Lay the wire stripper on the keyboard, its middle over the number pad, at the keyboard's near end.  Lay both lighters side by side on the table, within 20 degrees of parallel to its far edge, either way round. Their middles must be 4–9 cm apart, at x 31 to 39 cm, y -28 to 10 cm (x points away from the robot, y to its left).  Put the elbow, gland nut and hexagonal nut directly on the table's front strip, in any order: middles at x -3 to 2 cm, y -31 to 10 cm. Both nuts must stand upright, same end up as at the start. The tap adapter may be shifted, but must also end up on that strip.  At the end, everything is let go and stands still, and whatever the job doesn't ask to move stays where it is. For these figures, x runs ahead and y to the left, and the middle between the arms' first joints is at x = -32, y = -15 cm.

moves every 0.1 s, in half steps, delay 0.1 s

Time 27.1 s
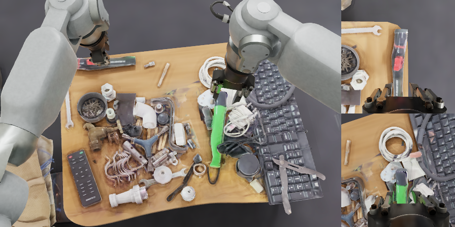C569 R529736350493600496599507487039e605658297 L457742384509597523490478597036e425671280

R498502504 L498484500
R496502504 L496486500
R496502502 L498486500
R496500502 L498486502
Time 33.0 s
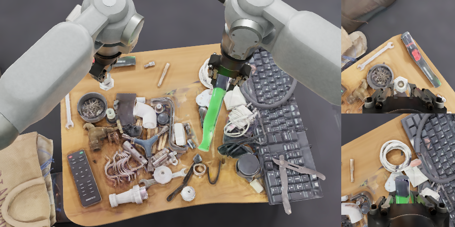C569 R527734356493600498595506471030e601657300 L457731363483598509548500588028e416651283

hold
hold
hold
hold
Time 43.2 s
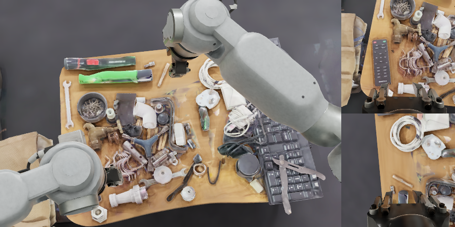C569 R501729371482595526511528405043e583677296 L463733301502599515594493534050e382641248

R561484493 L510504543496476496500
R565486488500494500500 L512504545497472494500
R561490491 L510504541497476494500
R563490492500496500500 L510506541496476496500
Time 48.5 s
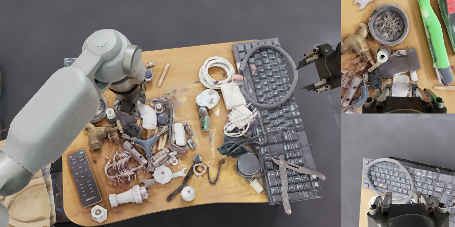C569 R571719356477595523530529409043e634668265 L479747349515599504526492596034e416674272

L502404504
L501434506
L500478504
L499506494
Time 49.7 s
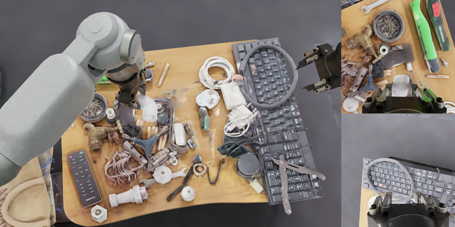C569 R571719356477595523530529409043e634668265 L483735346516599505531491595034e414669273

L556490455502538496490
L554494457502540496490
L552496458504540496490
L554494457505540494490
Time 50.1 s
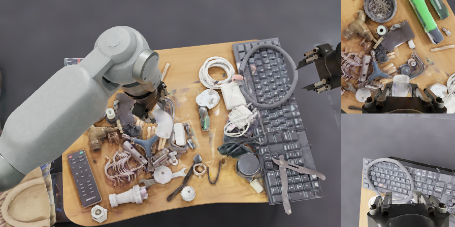C569 R571719356477595523530529409043e634668265 L493734337519598502555488582034e414670273

L556496455503540494490
L556498457503540494490
L556500457505540494490
L554500455505540494490
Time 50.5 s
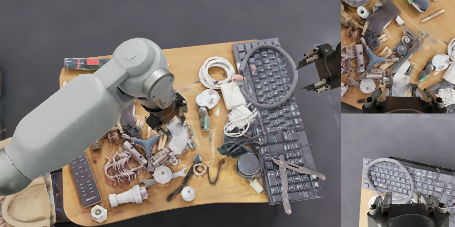C569 R571719356477595523530529409043e634668265 L503733328523597498576484563034e416671274

L554498453503540494490
L554498455502540496490
L554500457502540496490
L554498455503540494490
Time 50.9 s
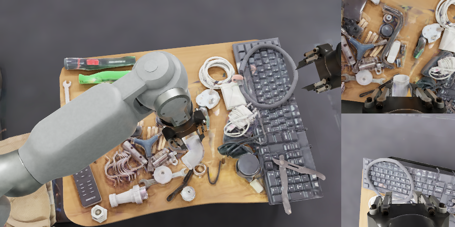C569 R571719356477595523530529409043e634668265 L514734318524597492590480539034e419671276

L552498458505540494490e516480522
L554498457505540494490e518474526
L552498458504540496490
L550508458502540496490
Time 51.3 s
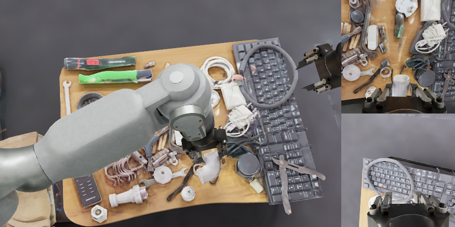C569 R571719356477595523530529409043e634668265 L524734310525596488596476512034e424669280

L550516458502540496490
L539540467502526496490e520482520
L532558475502512498490e515486513
L509542491
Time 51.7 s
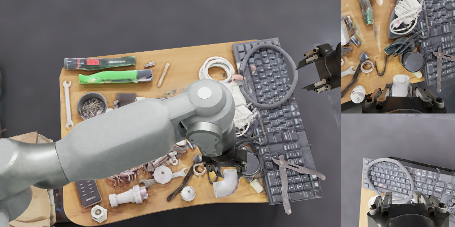C569 R571719356477595523530529409043e634668265 L532741303525596485596474493034e429669282

L507534495
L504540500
L502540498e504498502
L504528498e503490506
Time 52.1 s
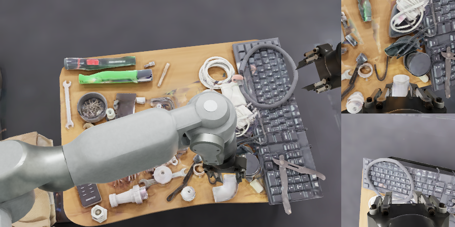C569 R571719356477595523530529409043e634668265 L533749301524596484596474492034e430670282

L500510504
L500504504
L502498504500502498517
L502498504500502500517
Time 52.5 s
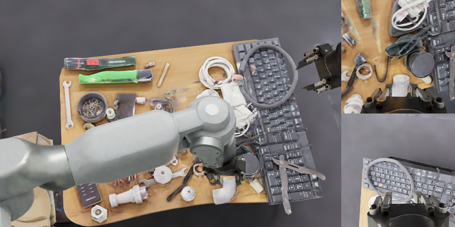C569 R571719356477595523530529409043e634668265 L533750301524596484596474491034e430669283

L502498504500500500515
L502498504500500500505
L502478500e497480510
L502458500e495472512
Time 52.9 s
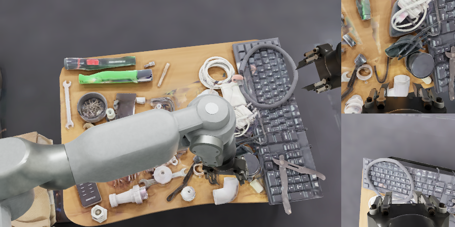C569 R571719356477595523530529409043e634668265 L533749301524596483596474492049e429667283

L496430502
L486414499
L458414500510500501500
L432424494518500500500
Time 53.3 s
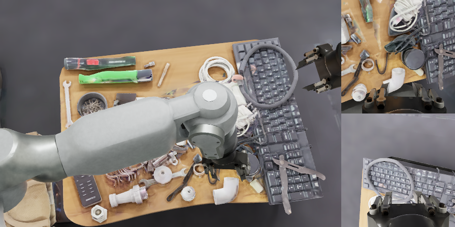C569 R571719356477595523530529409043e634668265 L529733302524596486596475492049e424661284

L429448490518502502500e422448477
L445466487514502501500e439450483
L457480488510502501500
L464486493506502501500
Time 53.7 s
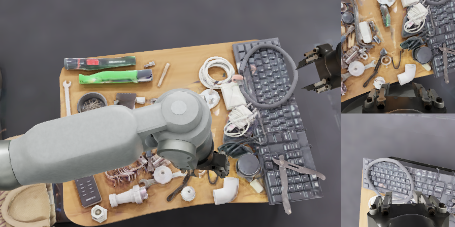C569 R571719356477595523530529409043e634668265 L517726300523597496597477489049e413653280

L478490494504502500500
L482490496504500500500e480468494
L482490498e480464496
L480492498504500500500
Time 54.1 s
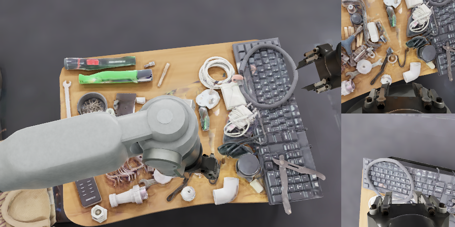C569 R571719356477595523530529409043e634668265 L513724300523597499597477489049e408650278

L484496497
L488496495
L488494497502502502500e490476499
L488494497e490472499
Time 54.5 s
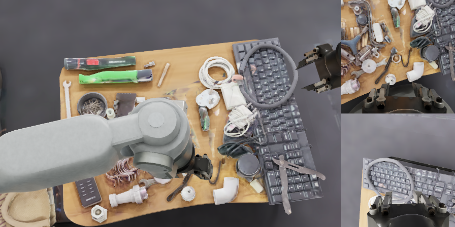C569 R571719356477595523530529409043e634668265 L510723299522597500597478488049e405647277

L488494499502500500500
L492498499
hold
hold
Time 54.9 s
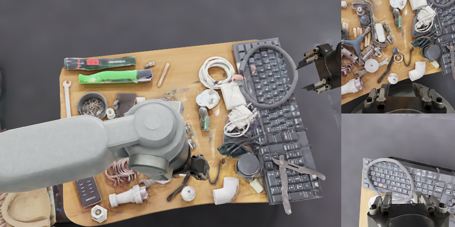C569 R571719356477595523530529409043e634668265 L508722299522597500597478488049e404644276

hold
hold
hold
hold
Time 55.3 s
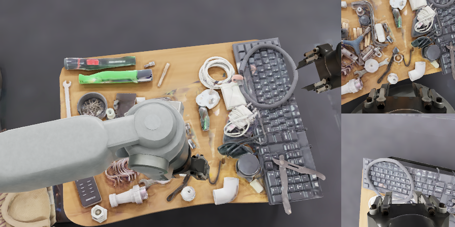C569 R571719356477595523530529409043e634668265 L508722299522597501597478488049e404644276

hold
hold
hold
hold
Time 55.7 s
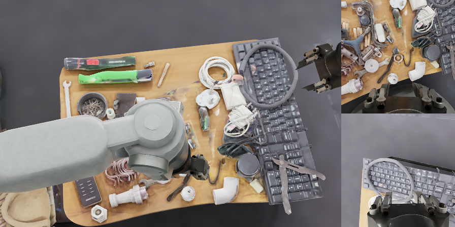C569 R571719356477595523530529409043e634668265 L508722299522597501597478488049e404644276

hold
hold
hold
hold
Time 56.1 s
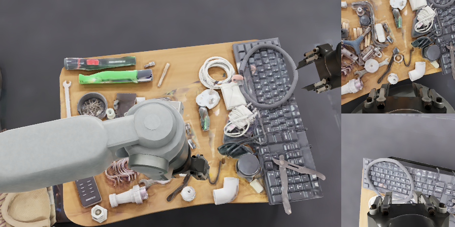C569 R571719356477595523530529409043e634668265 L508722299522597501597478488049e404644276

done
